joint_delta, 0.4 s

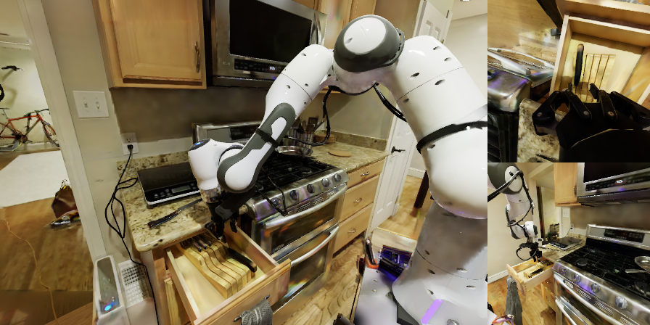R joints -20 37 35 -115 -40 129 46, 540 101 -16, -13 -21 -97, 7 97 -22, 46. Camera 151 541 450, 56 -76 -32, -80 -60 1

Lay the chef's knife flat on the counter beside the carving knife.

R518558458503462558547499
